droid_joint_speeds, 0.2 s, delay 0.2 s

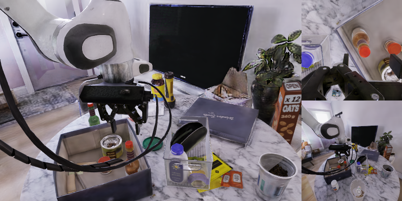R joints 2 0 -6 -143 0 144 -32, 471 -25 231, 0 0 -100, -47 88 0, 68. Camera 148 -410 589, 67 58 -47, 63 -77 -6

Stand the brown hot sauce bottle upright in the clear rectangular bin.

[0.01, 0.30, 0.00, 0.02, 0.06, 0.28, -0.03, 0.22]
